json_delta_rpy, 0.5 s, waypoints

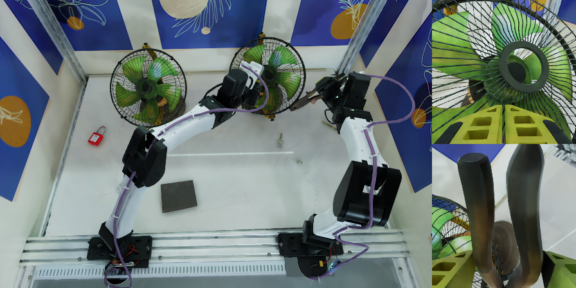R 455 -387 233, 87 0 -49, -37 -66 -65, 50. L 494 -151 236, 76 -56 -32, -59 -81 0, 0. Camera -178 -13 962, 51 0 -86, -2 -100 -2

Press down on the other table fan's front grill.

{"right": {"position": {"x": -8.6, "y": -34.7, "z": -1.3}, "rotation": {"roll": -2.9, "pitch": -2.4, "yaw": -3.2}, "grip": 0.10}, "left": {"position": {"x": 0.3, "y": -1.0, "z": -9.9}, "rotation": {"roll": 0.1, "pitch": 0.7, "yaw": -0.5}}}
